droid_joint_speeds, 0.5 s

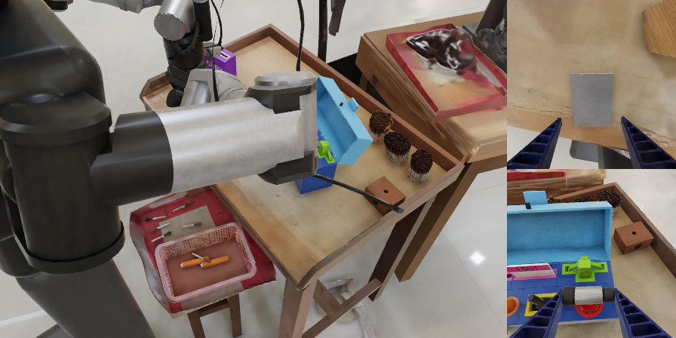R joints -83 -28 100 -99 -26 93 41, 463 -114 124, 75 -31 -58, -39 -92 0, 56. L joints -54 53 -60 -89 65 76 26, 384 218 49, 7 2 -100, 25 -97 0, 69. Camera -23 -537 853, 39 48 -79, 78 -63 0

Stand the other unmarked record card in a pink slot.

[0.00, 0.00, 0.00, 0.00, 0.01, 0.00, 0.00, 0.34, 0.00, 0.00, 0.00, 0.00, 0.00, 0.00, 0.00, 0.32]
